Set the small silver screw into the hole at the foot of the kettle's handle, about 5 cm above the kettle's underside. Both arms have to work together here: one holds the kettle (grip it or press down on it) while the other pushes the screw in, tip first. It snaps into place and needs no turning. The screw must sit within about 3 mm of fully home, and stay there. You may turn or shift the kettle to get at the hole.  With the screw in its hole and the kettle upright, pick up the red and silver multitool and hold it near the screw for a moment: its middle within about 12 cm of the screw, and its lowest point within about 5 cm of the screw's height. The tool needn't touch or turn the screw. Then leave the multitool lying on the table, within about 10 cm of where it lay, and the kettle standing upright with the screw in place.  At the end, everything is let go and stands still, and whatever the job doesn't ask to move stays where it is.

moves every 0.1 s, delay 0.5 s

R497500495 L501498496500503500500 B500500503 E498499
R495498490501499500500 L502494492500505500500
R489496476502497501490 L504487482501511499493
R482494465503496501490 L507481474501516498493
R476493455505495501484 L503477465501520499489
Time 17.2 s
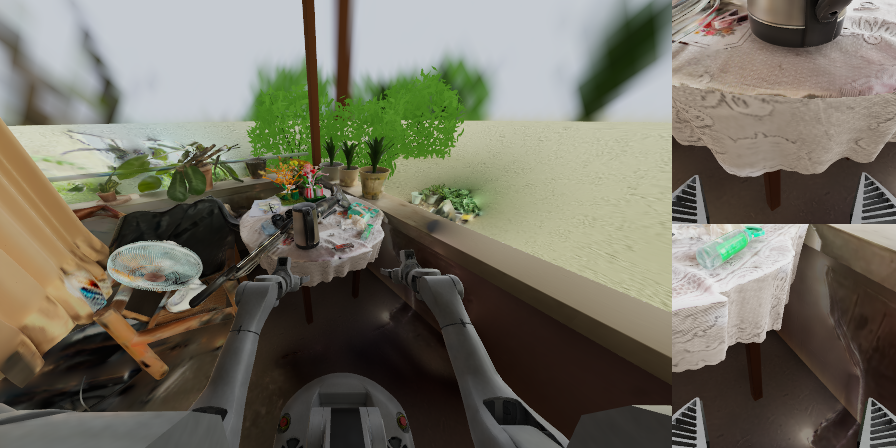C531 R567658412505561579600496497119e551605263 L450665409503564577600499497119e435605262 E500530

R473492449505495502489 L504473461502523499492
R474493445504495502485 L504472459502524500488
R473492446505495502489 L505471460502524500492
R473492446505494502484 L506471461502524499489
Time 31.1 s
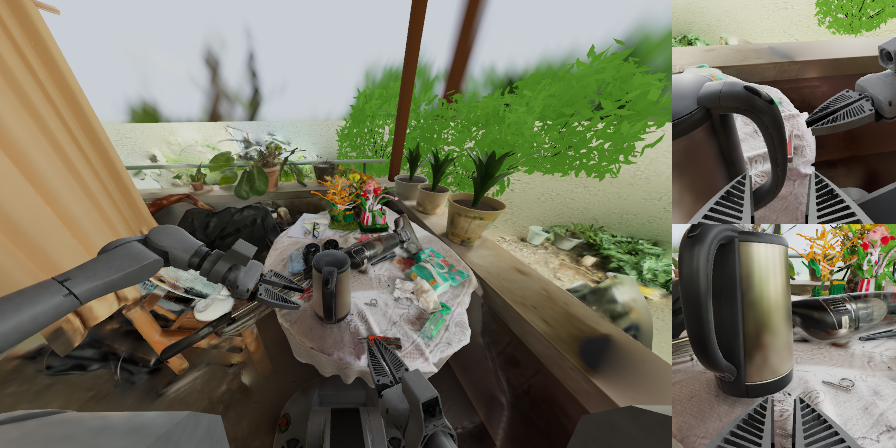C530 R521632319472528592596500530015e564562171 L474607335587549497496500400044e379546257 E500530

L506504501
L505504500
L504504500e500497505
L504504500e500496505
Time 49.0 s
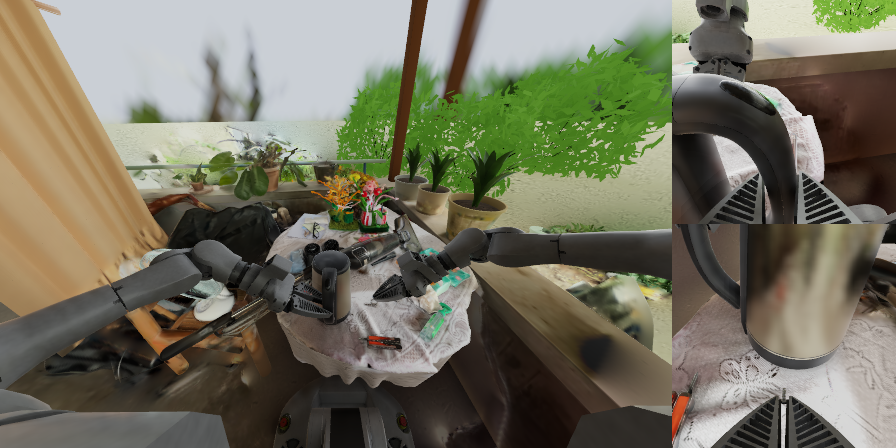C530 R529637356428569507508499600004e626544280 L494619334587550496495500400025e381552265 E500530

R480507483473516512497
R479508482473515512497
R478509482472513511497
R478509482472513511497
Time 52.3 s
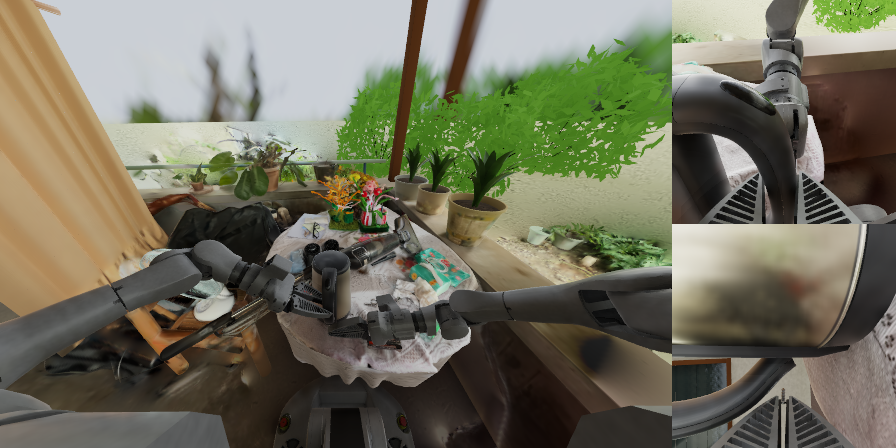C530 R492643333403525504525597499004e615565284 L494619334587550496495500400025e381552265 E500530

R499498503
R499498503
R500498502
R500497503
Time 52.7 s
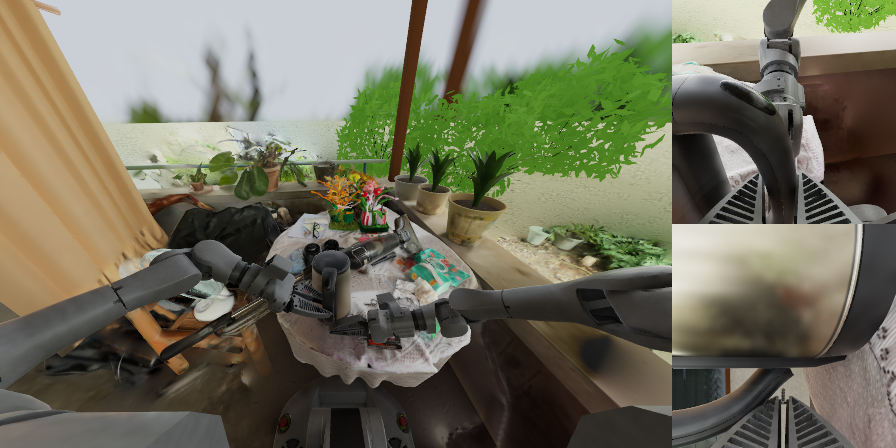C530 R492644336403526504526597499004e614565285 L494619334587550496495500400025e381552265 E500530

R499496504
R499496505
R499496505
R499495506
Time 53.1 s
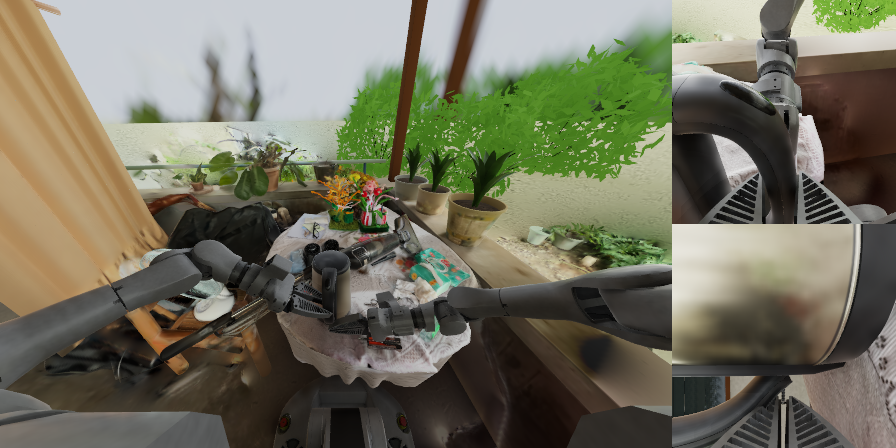C530 R492644337404526504526597499004e613566286 L494619334587550496495500400025e381552265 E500530

R499494506
R499494506
R498493507
R498496504
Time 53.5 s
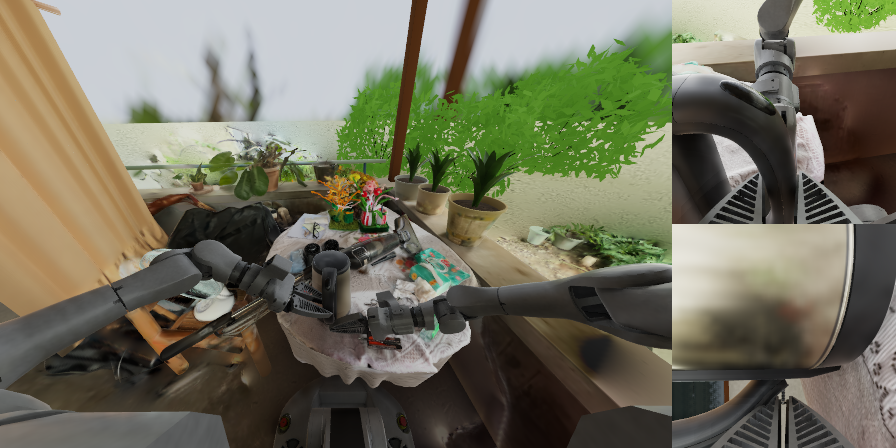C530 R493645337404526504526596499004e613566286 L494619334587550496495500400025e381552265 E500530

R499496502
R499496500
R498496499
R498496499
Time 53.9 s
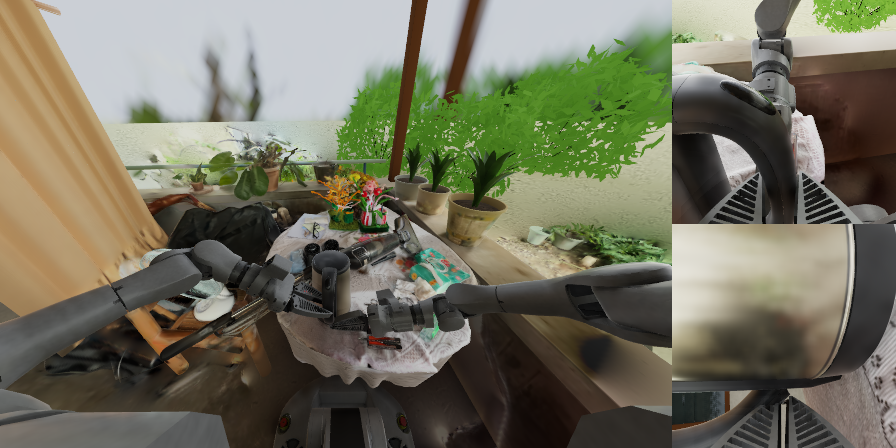C530 R493644340404526504526597499004e612566287 L494619334587550496495500400025e381552265 E500530

R499496499
R499496499
R500500500
hold
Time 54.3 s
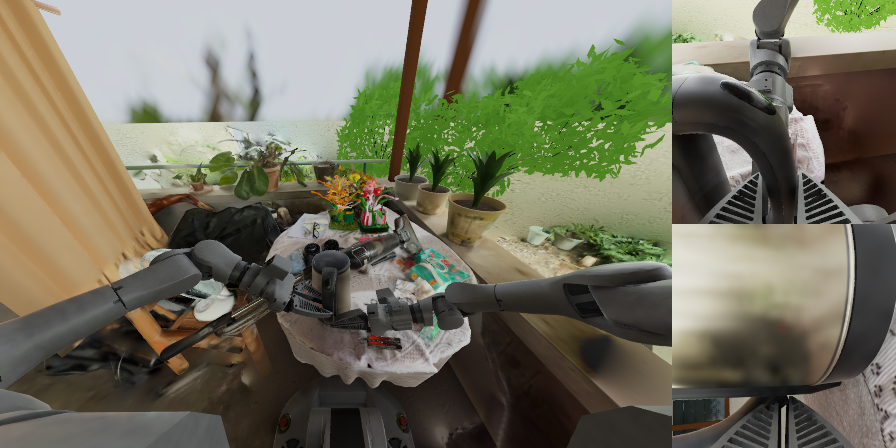C530 R493644340404526504526596499004e612566287 L494619334587550496495500400025e381552265 E500530

hold
R499500497
R499500497
R500500498
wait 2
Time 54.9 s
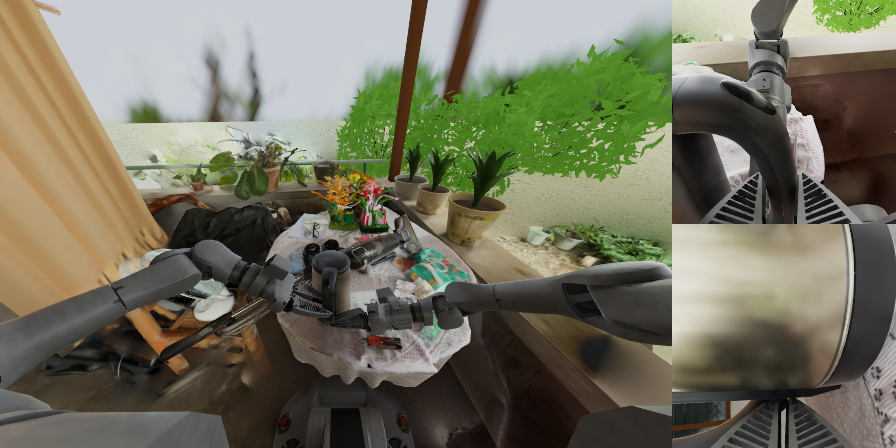C530 R493644341403526504526597499004e611566288 L494619334587550496495500400025e381552265 E500530

hold
R500501498
R500501496
R500501494
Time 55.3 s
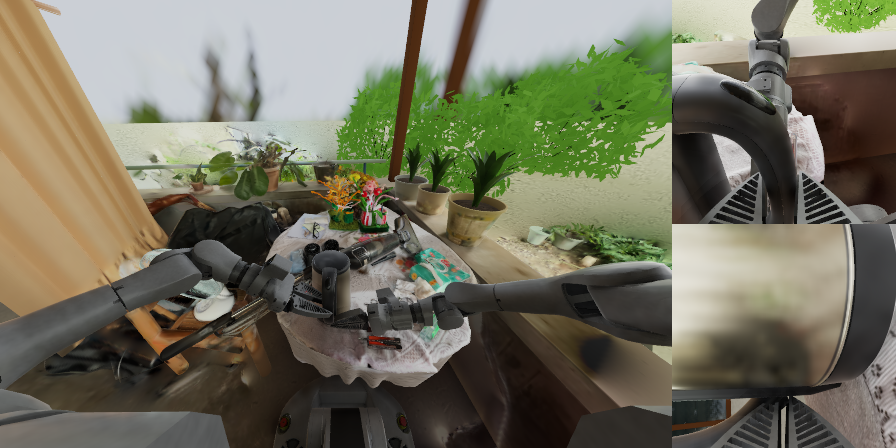C530 R493644341403526504526597499004e611566287 L494619334587550496495500400025e381552265 E500530

R500501493
R500502492
R500502491
R500502491
R499502490 L500501502
R499504488 L500501502
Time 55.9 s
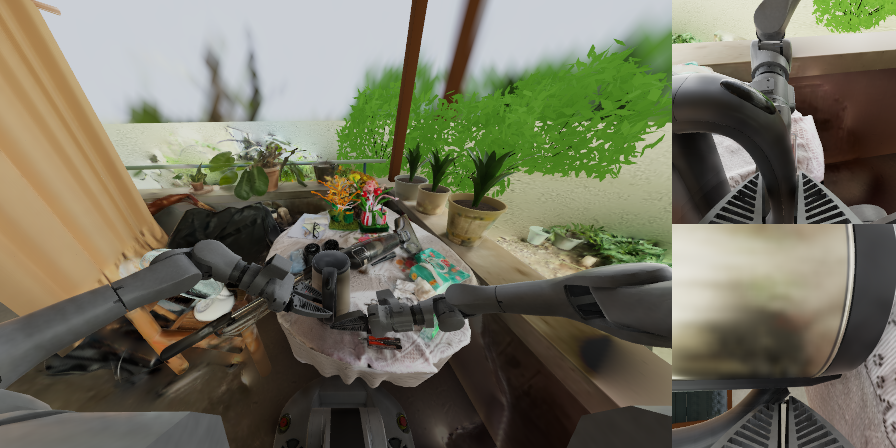C530 R493644339403525504525597499004e612566287 L494618334587550495495500400025e381552265 E500530

R499504487 L500501503
R499504488 L499502504
R499505489 L499502504
R499505490 L499502505
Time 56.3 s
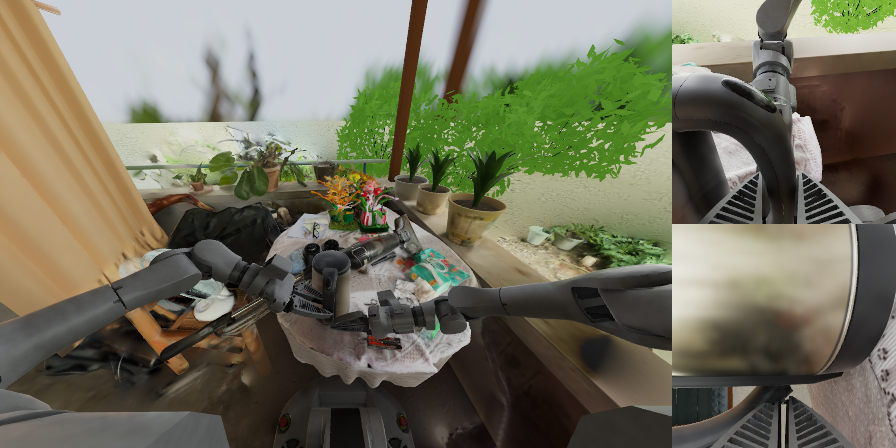C530 R493643338403525506525597500004e613566285 L494618334587550495494500400025e381552265 E500530

R499505490 L499502505
R499505490 L499503505
R499505490 L499503505
R499505490 L499502505
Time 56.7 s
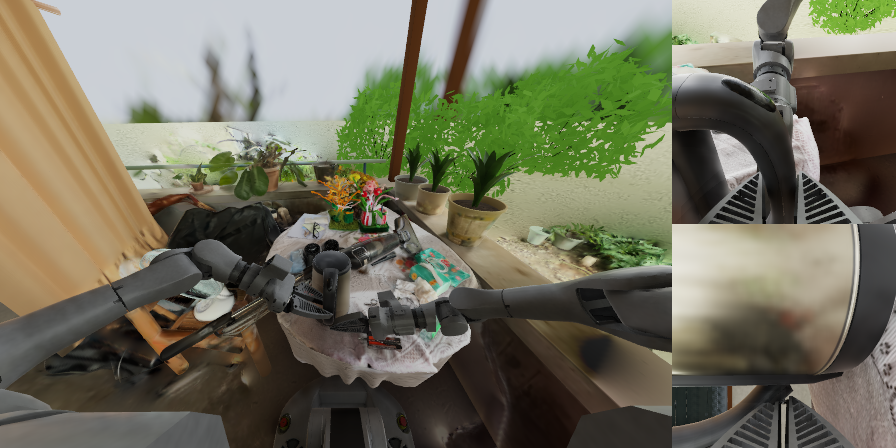C530 R493643338403525506525597500004e614565284 L494618333587549494493500400025e381552265 E500530

R499505490 L499502505
R501505490 L499503505
R502505490 L499503505
R503505490 L498502505
R503506490 L498502505
R504506490 L498503505
R504506490 L498503505
R503506491 L498503505
R503506492 L498502505
R502506492 L498502506
R502507492 L498502506
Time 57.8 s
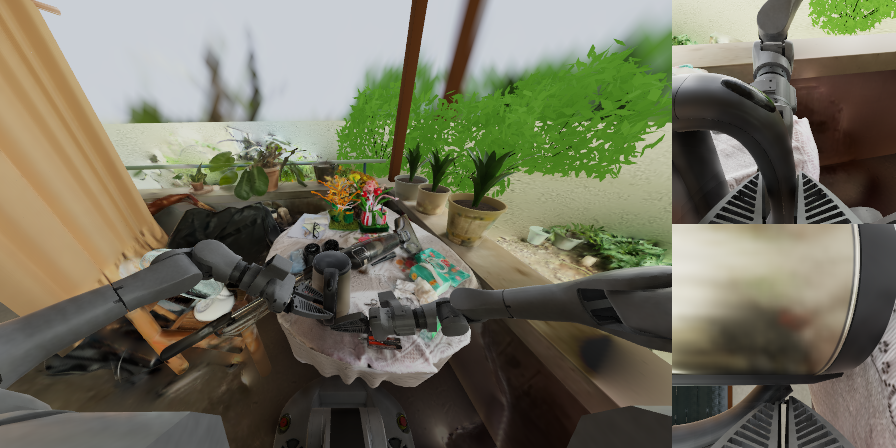C530 R493643337403524506525597500004e614565284 L494618333587549494493499400025e381552265 E500530

R502507491 L498502505
R502508491499499498497 L498503505
R502509491499499497497 L499502506
R502509492498499497497 L499502506
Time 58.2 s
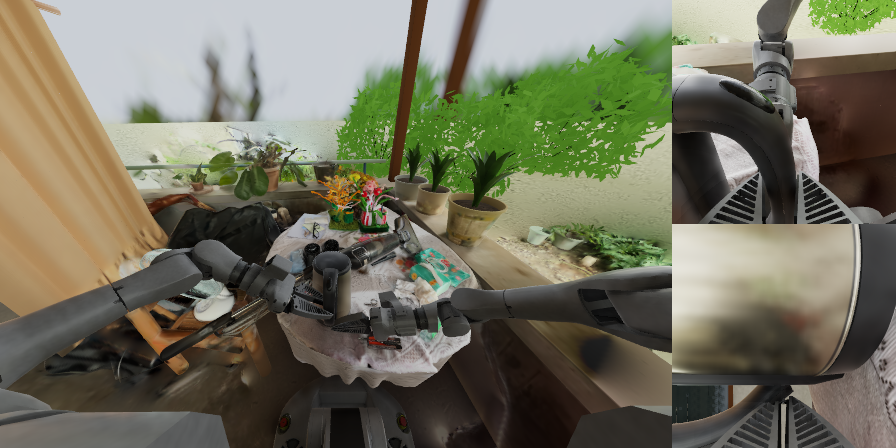C530 R494643337403524506524597500004e614565284 L494618333587549494493499400025e381552265 E500530

R501508492498499498497 L498502505
R501508492 L498502506
R501508492 L499502506
R502508493 L499502505
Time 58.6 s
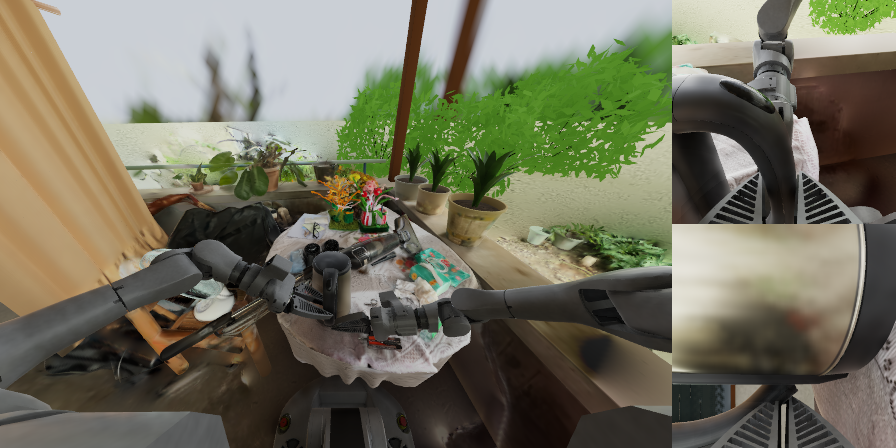C530 R494642337403524506524597500004e615565284 L494618333587549494493499400025e381552265 E500530

R504508494 L499502505
R505508495 L499502505
R506508496 L499502506
R506507497 L499502506
R507507498 L499502505
R506508500
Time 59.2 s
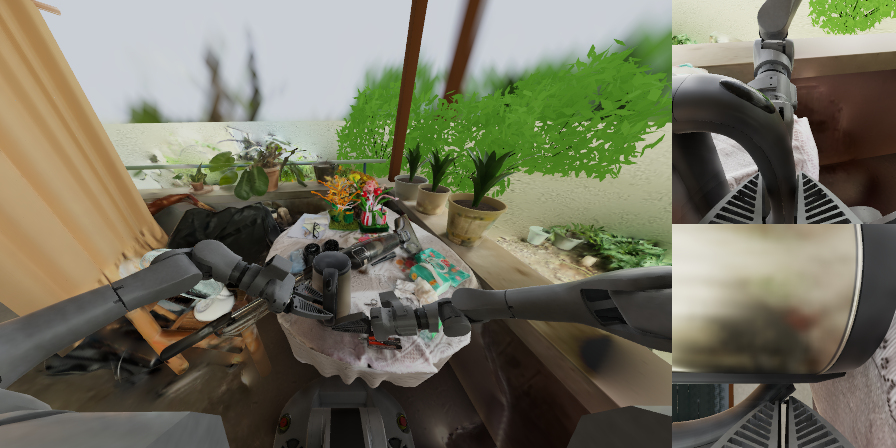C530 R494642337403524506524597500004e615565284 L494618333587549494493499400025e381552265 E500530

R505508500
R505508499
R504508498
R504508498
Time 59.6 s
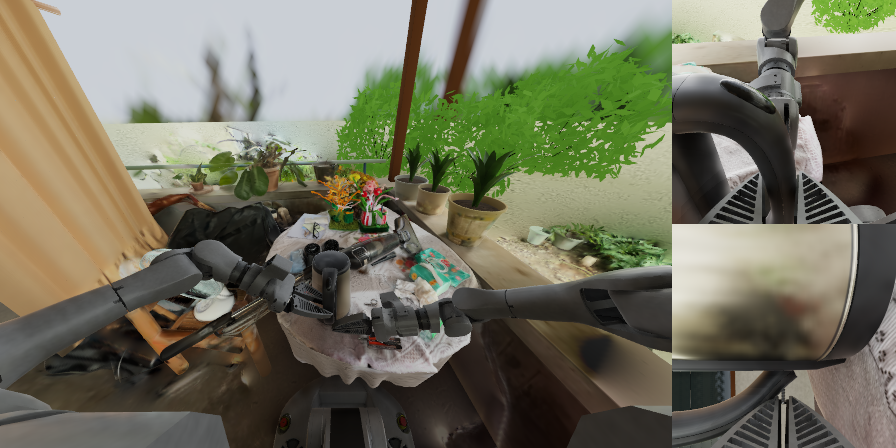C530 R495642336403524505524597499004e615565284 L494618334587550495495500400025e381552265 E500530

R504508498
R503506500
R503504500
R502503500
hold
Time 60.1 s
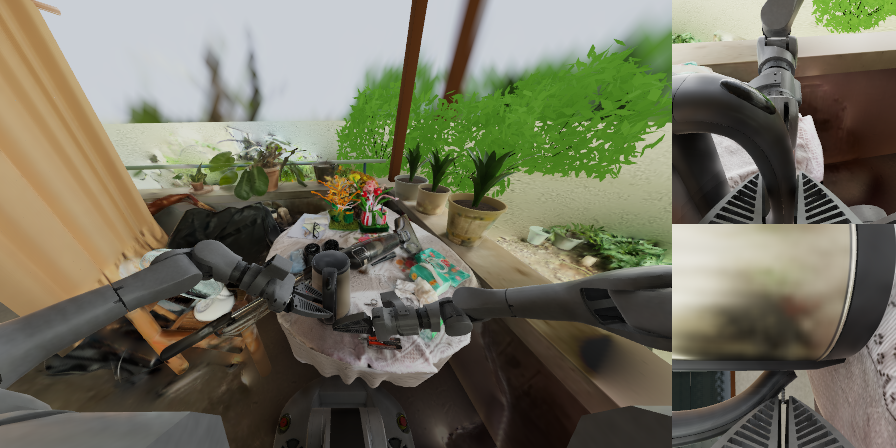C530 R495642336403524505524597499004e615565284 L494619334587550495495500400025e381552265 E500530

hold
hold
hold
R498499496500499500497
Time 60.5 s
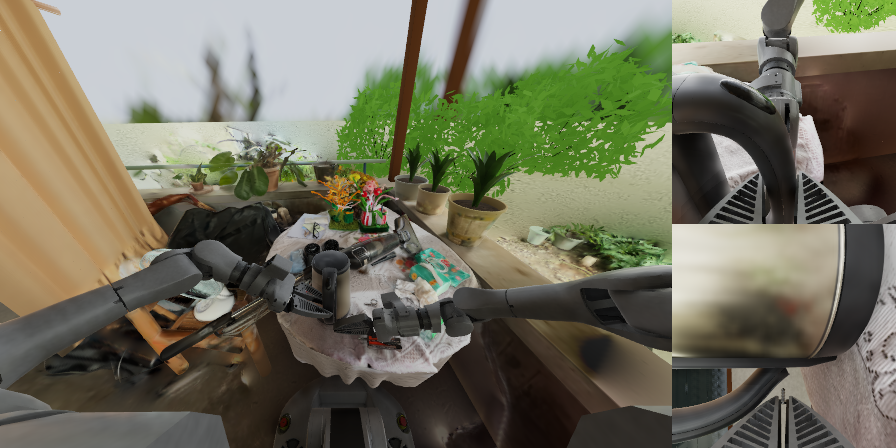C530 R496644336403525505525597499004e615565284 L494619334587550495495500400025e381552265 E500530

R497499492500498500497
R495497492
R494498494500499501497
R493498497
R493498498
R493499499
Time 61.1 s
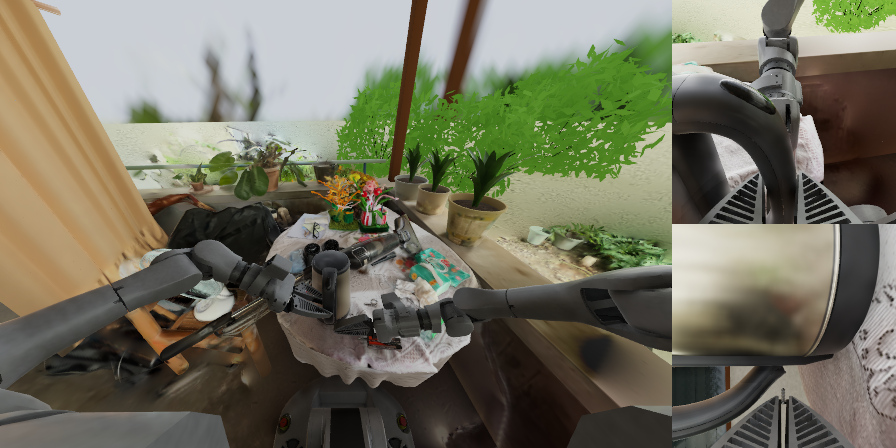C530 R496644335403526504526597499004e615565284 L494619334587550495495500400025e381552265 E500530

R494499501
R495498502
R496497504
R497497505
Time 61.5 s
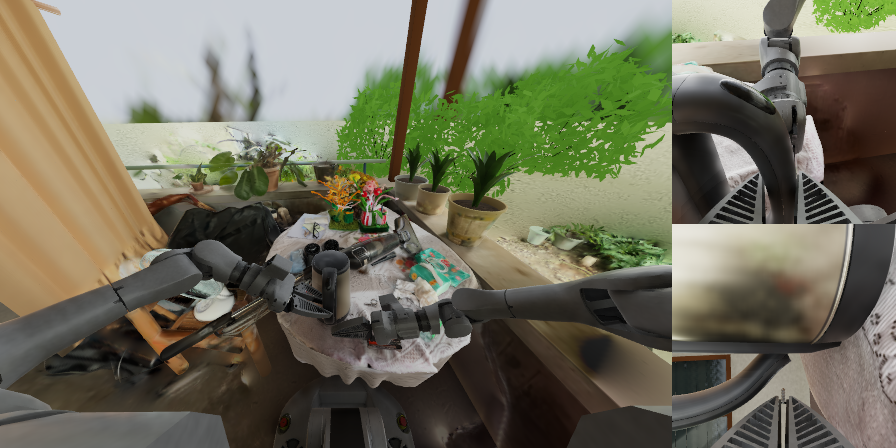C530 R494643333403526502526597499004e615565284 L494619334587550495495500400025e381552265 E500530

R498498506
R498498507
R498497505
R498496503
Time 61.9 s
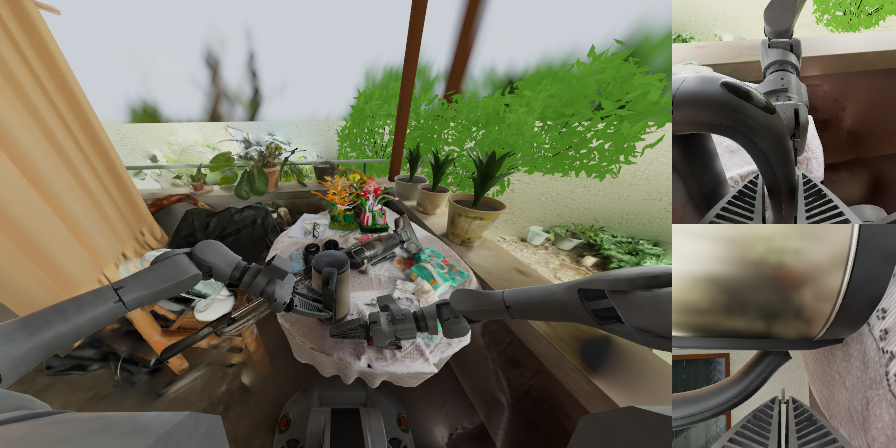C530 R492644332403526501526597500004e614565284 L494619334587550495495500400025e381552265 E500530

R498496503
R498496503
R499496503
R499497502
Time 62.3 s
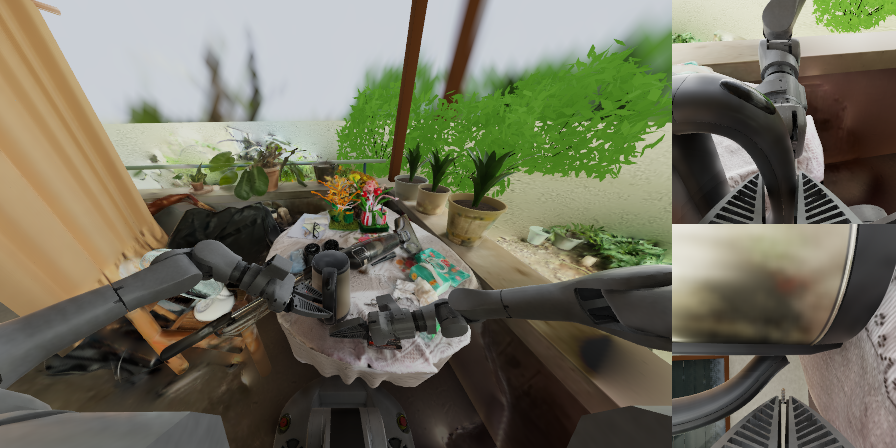C530 R492644333403526502526597500004e614565285 L494619334587550495495500400025e381552265 E500530

R499498501
hold
hold
hold
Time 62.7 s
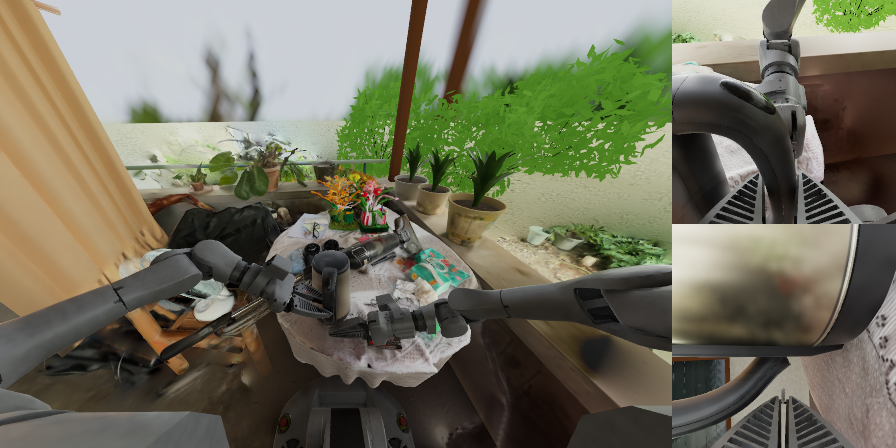C530 R492644333403526502526597499004e614565285 L494619334587550496495500400025e381552265 E500530

R500499501
R500499502
R500499502
R500499503
R500499504
R501500504
R501500504
R500500503
R500500502
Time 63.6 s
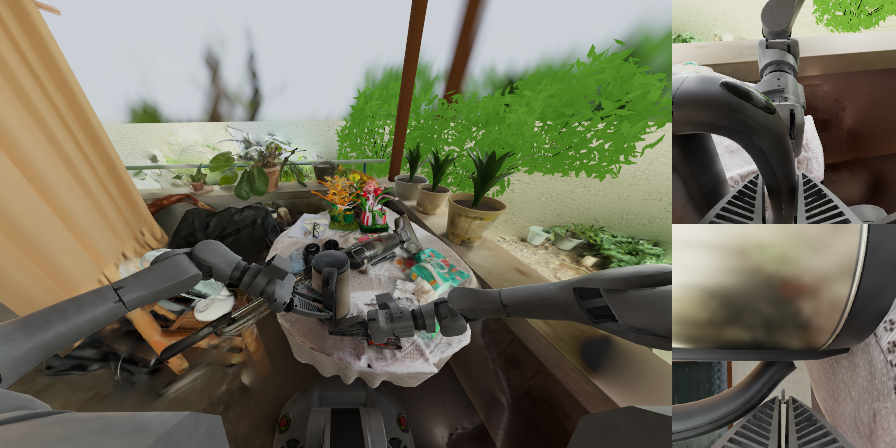C530 R492643334403525502525597499004e614565285 L494619334587550496495500400025e381552265 E500530

hold
hold
hold
hold
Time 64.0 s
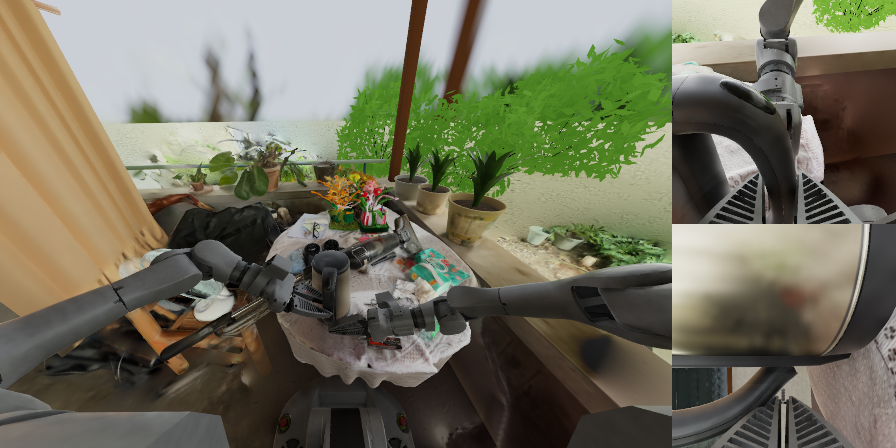C530 R492643335403525502525597499004e613565286 L494619334587550496495500400025e381552265 E500530

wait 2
R500500501
R501500502
R501500503
R500500503
hold
R500500502
R500500502
R500500502
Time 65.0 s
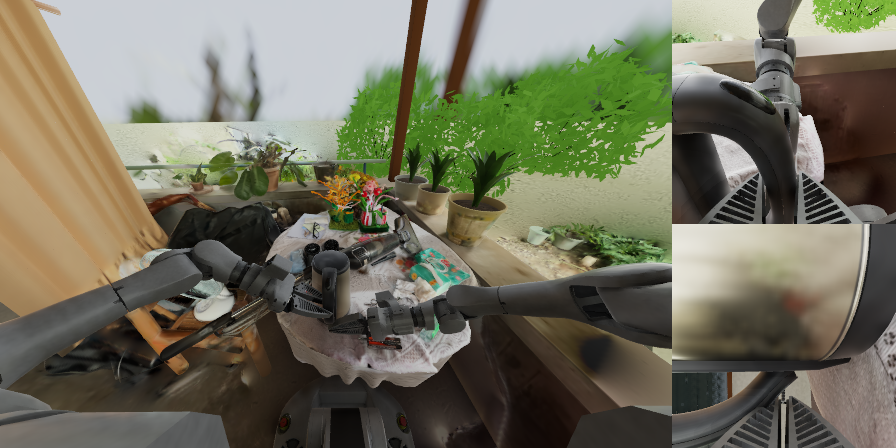C530 R492643336403525502525597499004e613565286 L494619334587550496495500400025e381552265 E500530

R500500502
R500500503
R500500503
R500500503
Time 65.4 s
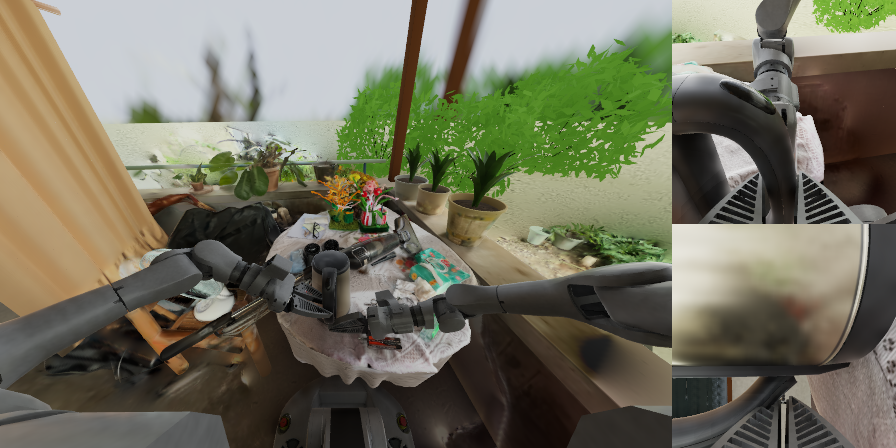C530 R492643337403525502525597499004e612566287 L494619334587550496495500400025e381552265 E500530

R500500503
R501500503
R501500502
R500500502
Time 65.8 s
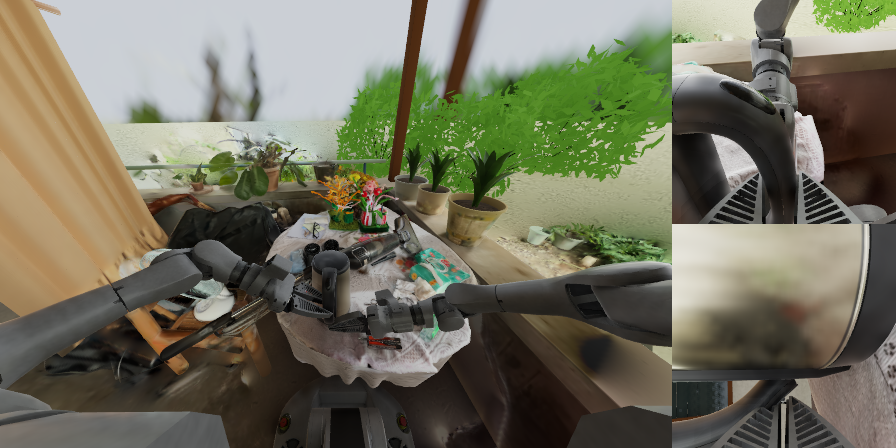C530 R492643337403525502525597499004e612566287 L494619334587550496495500400025e381552265 E500530

hold
hold
R501501501
R500501502
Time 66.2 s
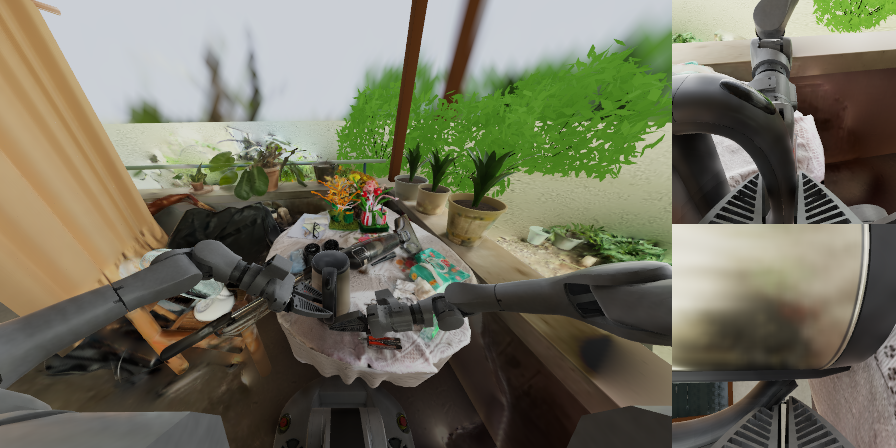C530 R492643338403525502525597499004e612566287 L494619334587550496495500400025e381552265 E500530

R500501503
R500501502
R501501502
R501500503
R500500500
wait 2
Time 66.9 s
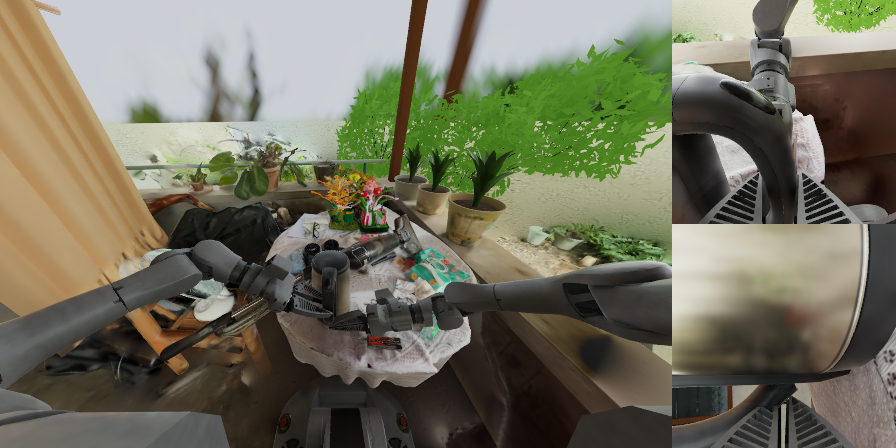C530 R492643338403525502525597499004e611566288 L494619335587550496495500400025e381552265 E500530

hold
hold
R501500501
R501501501
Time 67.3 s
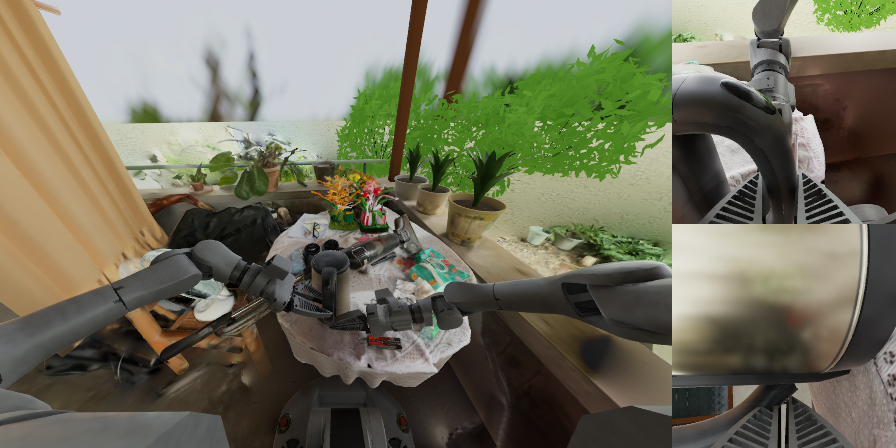C530 R492643338403525502525597499004e611566288 L494619335587550496495500400025e381552265 E500530

R501501502
R501501503
R500501502
hold
R500501501
R500501501
R500501501
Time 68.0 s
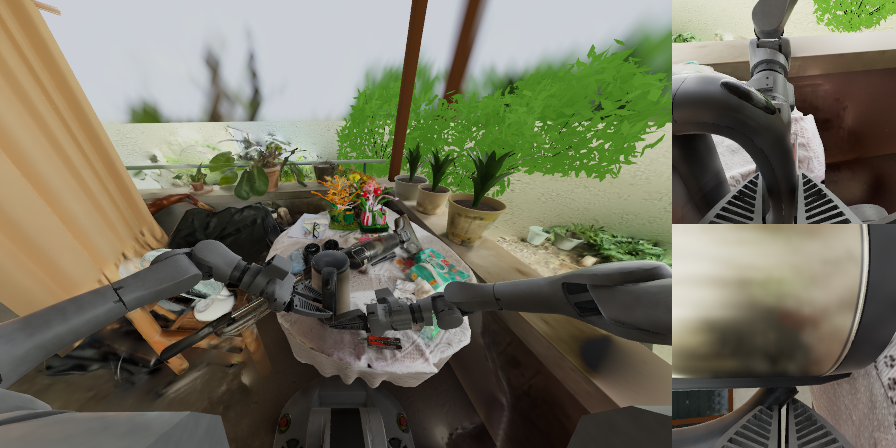C530 R492643339403525502525597499004e611566288 L494619335587550496495500400025e381552265 E500530

hold
hold
hold
hold
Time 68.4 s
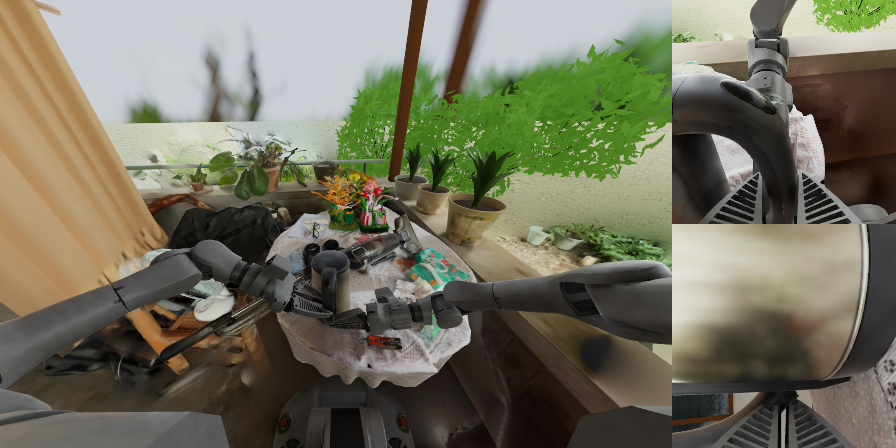C530 R492643340403525502525597499004e611566288 L494619335587550496495500400025e381552265 E500530

hold
hold
hold
R501501501
hold
hold
R502500501
R502500502
R502500502
R501500502
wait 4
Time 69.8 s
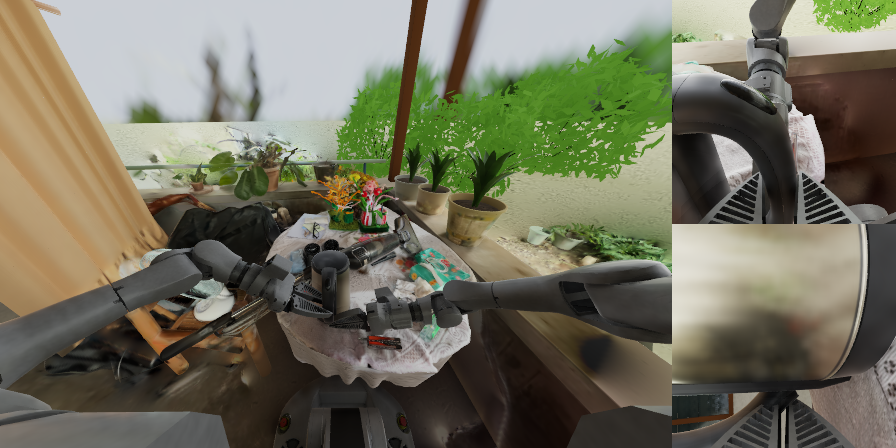C530 R492643340403525502525597499004e611566289 L494619335587550496495500400025e381552265 E500530

hold
hold
hold
R501500501500500500514
R501500501500500500507
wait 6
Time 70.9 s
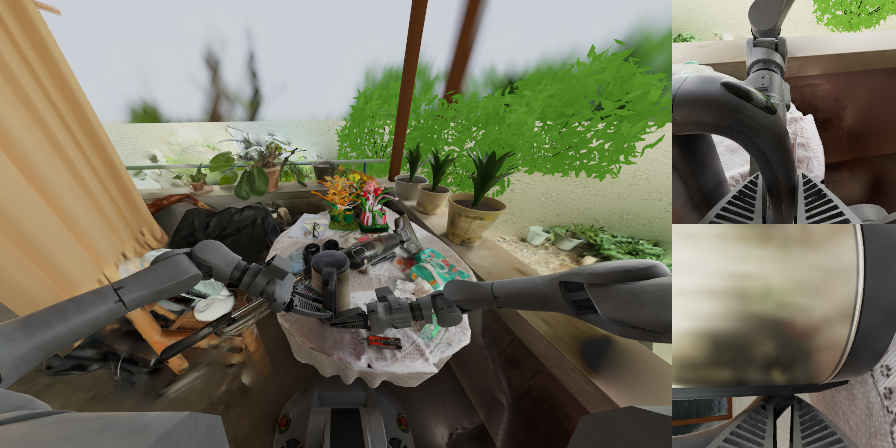C530 R492643340403525502525597499011e611566289 L494619334587550496495500400025e381552265 E500530

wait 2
R502500499
R504499499
R509498499
R513498497
R519496493501499499500
R523494490502499499500
R527492486504499498500 L500500500500500500519
R529491483506498497500 L500500500500500500519
R532491487515496493507 L499500500500500500514
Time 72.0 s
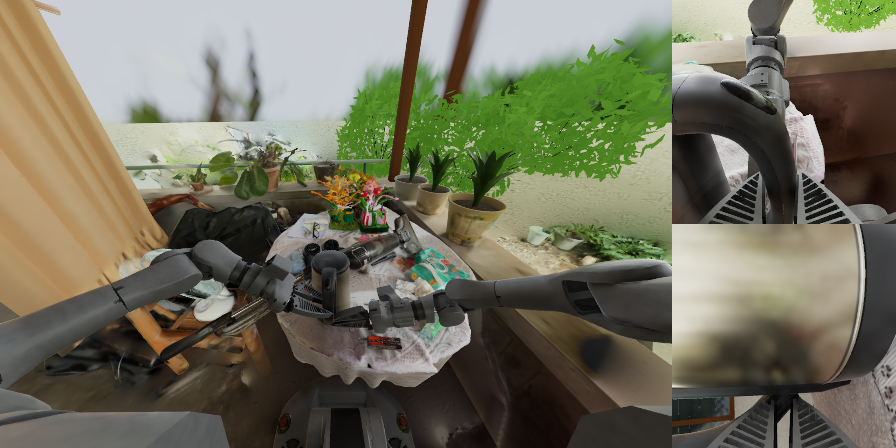C530 R494642341403525503525597499010e612565288 L494619334587550496495500400025e381552265 E500530

R533491490522494490507
R534491494526493490511
R534492495527492489508
R531493496526491489512 L490495501
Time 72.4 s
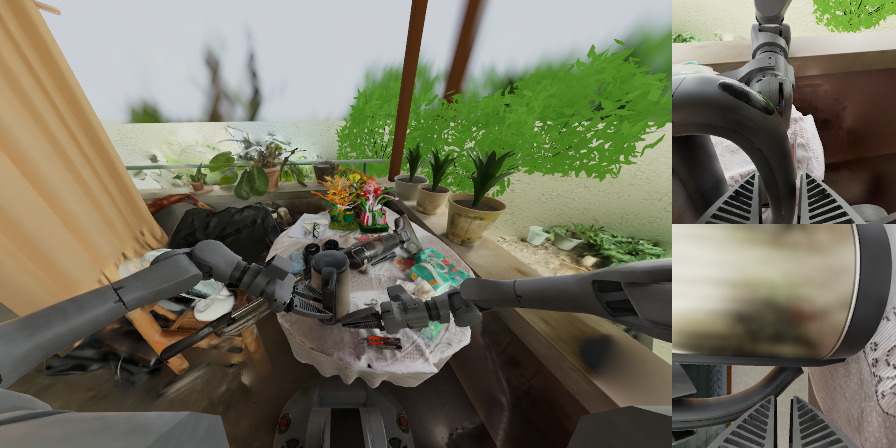C530 R505637336404526502526596505010e619559281 L494619334587550496495500400040e381552265 E500530

R530494498526490489509 L480489501e495483498
R528495500526488490512 L472487502e494479496
R526496500526487490509 L469487502
R524500500525487489511 L464484502
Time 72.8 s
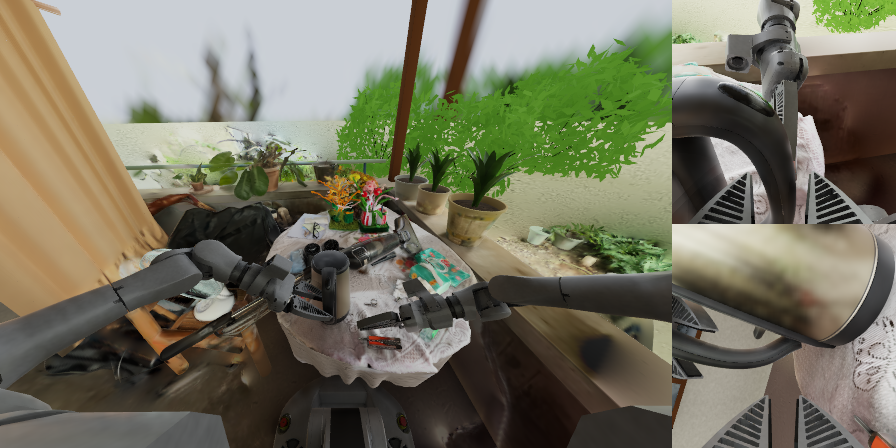C530 R518635331408540502537583542021e627551271 L494618334587550496495500400043e381550265 E500530

R521493511527486490508 L459481501
R522492520531483489512 L465486502
R523494521532481488509 L473492501e499494495
R517493523527484490510 L486496500e499502496
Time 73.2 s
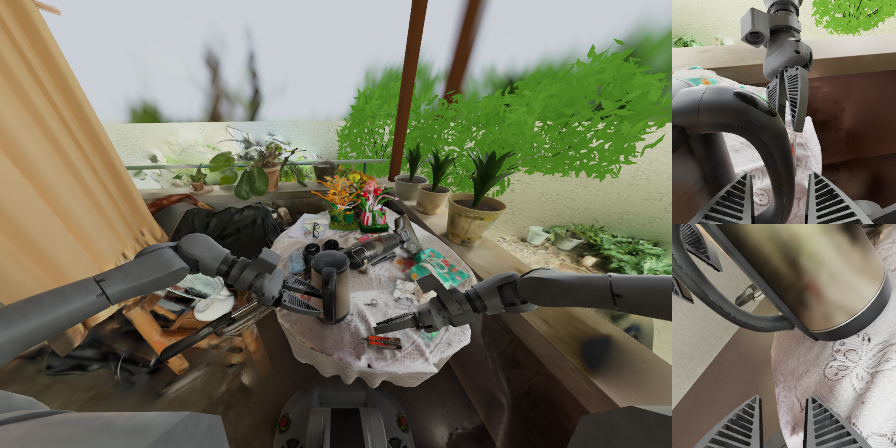C530 R530637327416553502537557573036e631544262 L484612335587549496495501400043e379544263 E500530

R513498517521486492507 L496504498
R509501509513490494506 L499505498
R505503501507494497500 L498503500
R501501500504497499500 L499503500
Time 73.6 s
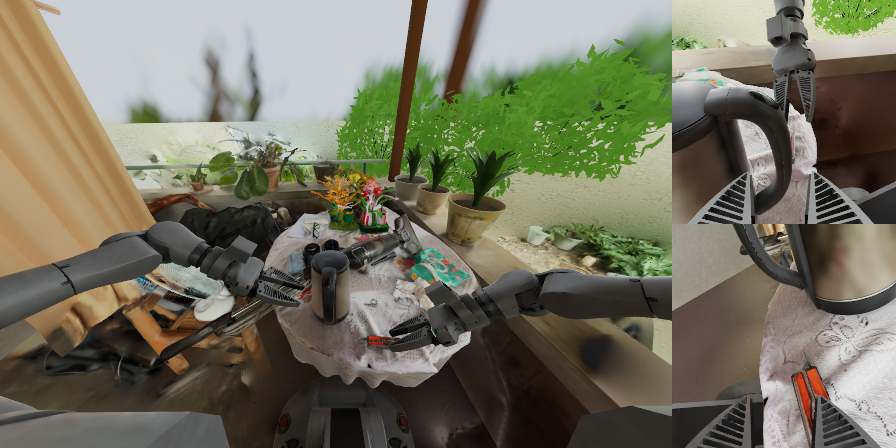C530 R539640326424565503523523594050e632537258 L471604336587550496495501400043e378537261 E500530

L499503500
L499502500
R499501498
R499502498
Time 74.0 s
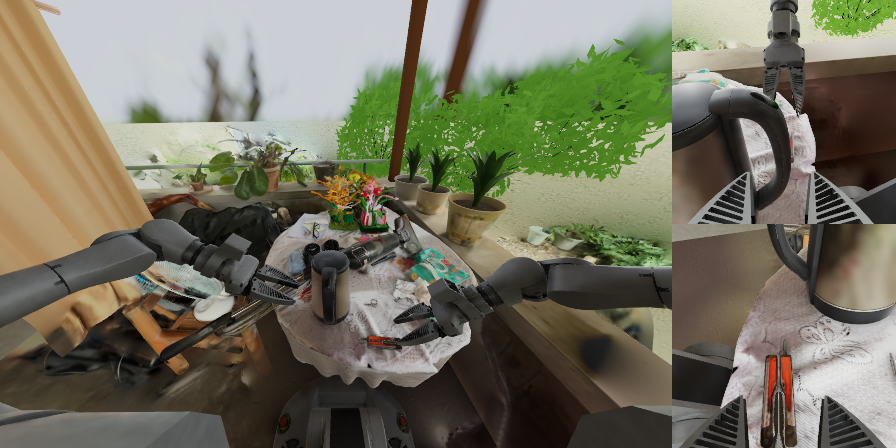C530 R544640330430571506510501600057e632534258 L470604336587549496495501400043e378538260 E500530

hold
hold
hold
hold
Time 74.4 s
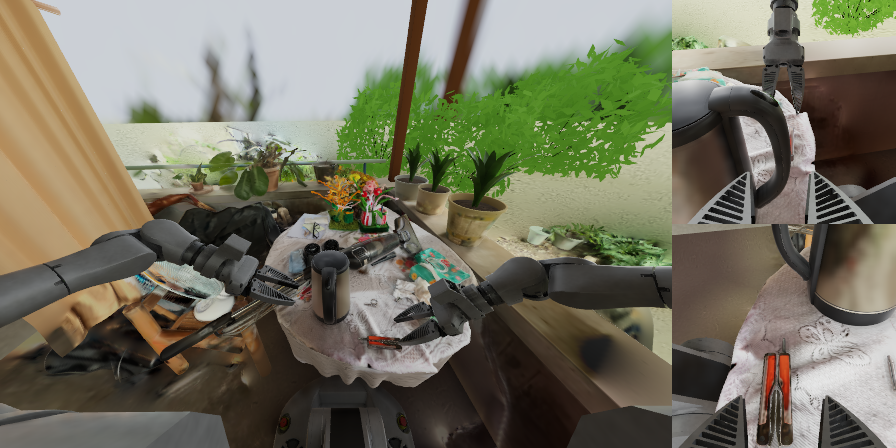C530 R544640331430571506509500600057e632534258 L470604336587549496495500400043e378538260 E500530

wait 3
R493507499
R485514498500501500500
R481515497
R482514496499501500500
R488509497
R491506498
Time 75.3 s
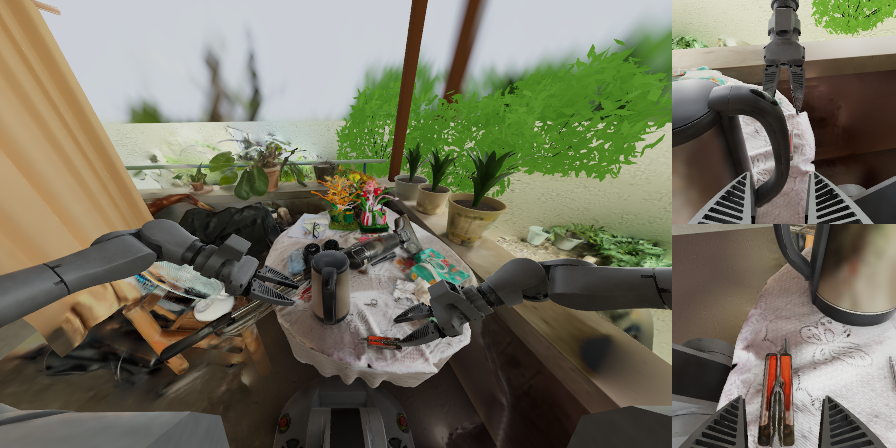C530 R543641330430571507509500600057e632534258 L470605336587550495495500400043e378537260 E500530

R492506501
R492507501
R493506502
R495505502
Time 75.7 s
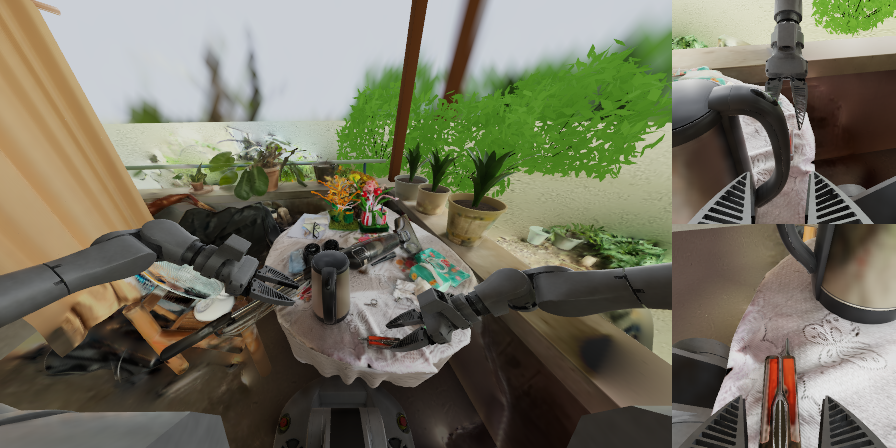C530 R538647329430571508510499599057e631532265 L470605336587550496495500400043e378537260 E500530

R497502502
R497501503
R496501504
R495502503
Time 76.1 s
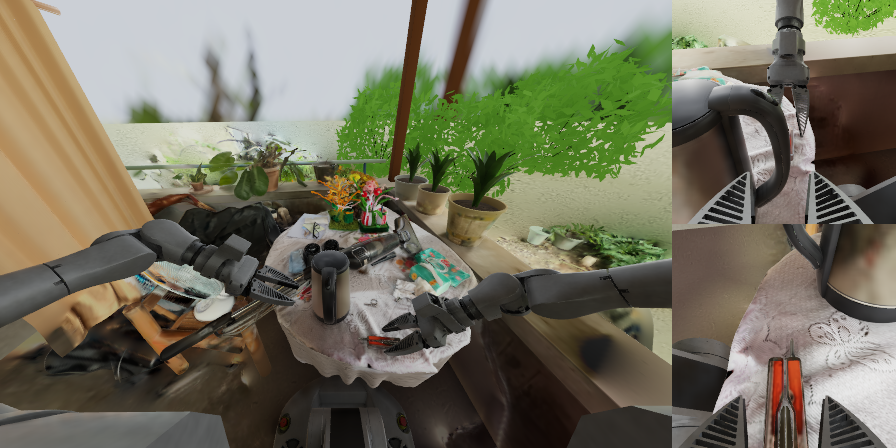C530 R535650329431572507510500599057e631533269 L470605336587550496495500400043e378537260 E500530

R495503503
R496501504
R498499503
R499497503
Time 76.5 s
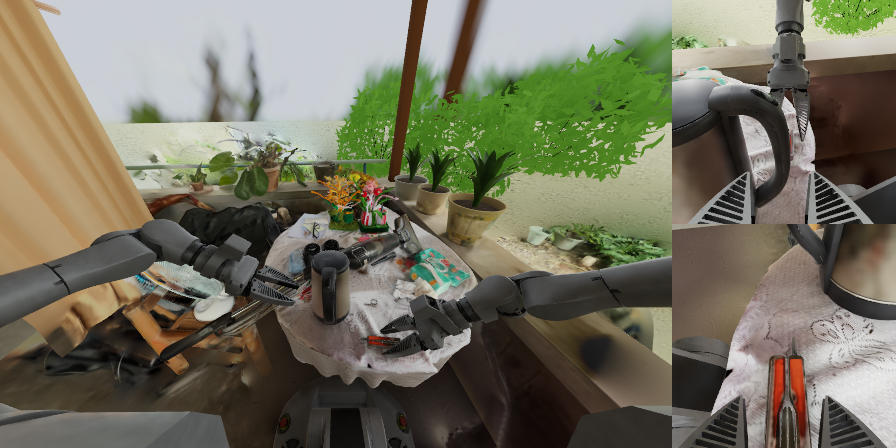C530 R534652329431572507510500599057e630533271 L470605336587550496495500400043e378537260 E500530

R499497504500501501495
R499498503500501501495
R499498503500500501490
R499498502500500500490
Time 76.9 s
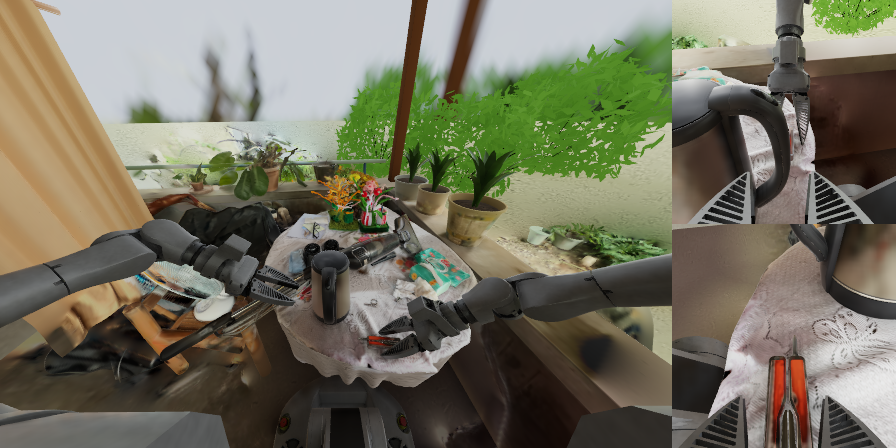C530 R533653329430572507510500599057e630533273 L470605336587550496495500400043e378537260 E500530

R499499501500500500490
R500499501500500500490
R500500501500500500490
R500500501500500500490
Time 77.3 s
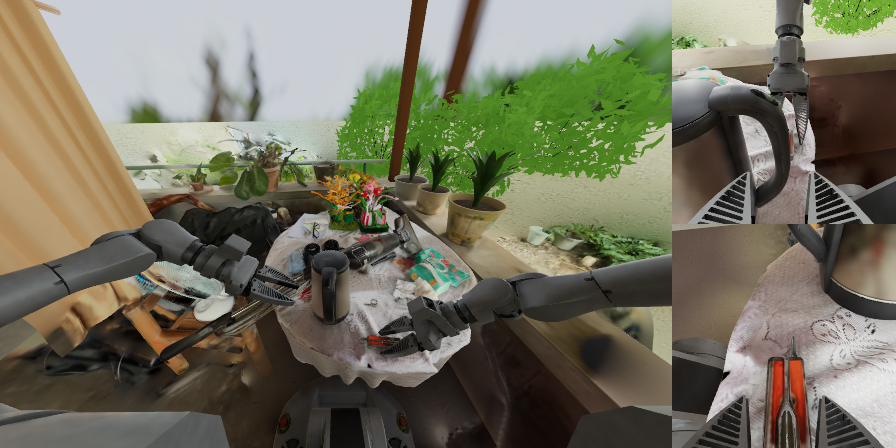C530 R533653330430571508511500599048e630534273 L470605336587550496495500400043e378537260 E500530

R500500501500500500495
R500500500500500500495
R500500499500500500495
R500500499500500500505
